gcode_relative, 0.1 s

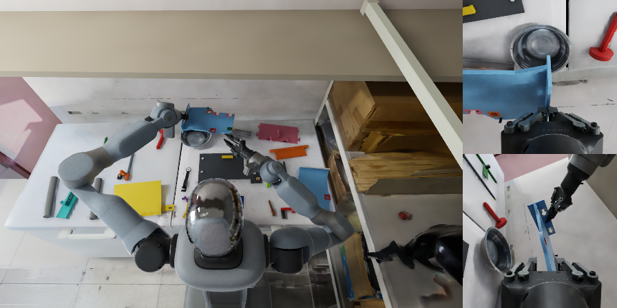R 555 -4 247, 72 69 -9, 29 -19 94, 30. L 685 205 264, 70 -10 -70, 14 99 0, 5. Camera -174 -43 1177, 56 1 -83, 1 -100 -1

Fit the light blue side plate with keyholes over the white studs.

T1 G91 G1 X4.6 Y9.2 Z0.7 A-1.1 B-1.8 C0.5 S29.6
T2 G91 G1 X0.1 Y-0.4 Z0.6 A0.2 B-0.1 C-0.1 S0.0
